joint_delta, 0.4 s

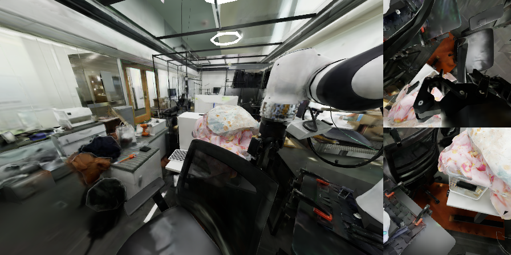R joints 3 -14 29 -159 12 147 41, 334 193 427, 1 2 -100, 34 94 2, 89. Camera 271 609 684, 69 -64 -35, -68 -74 1

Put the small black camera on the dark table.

R448424390431549528463501
